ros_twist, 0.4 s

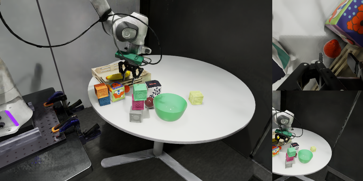R 548 7 80, -18 8 -98, -56 81 16, 52. Camera 119 -682 521, 49 69 -53, 82 -57 0

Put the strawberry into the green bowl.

twist: {linear: {x: -0.005, y: 0.002, z: -0.030}, angular: {x: 0.00, y: 0.02, z: 0.03}}
gripper: {position: 0.052}
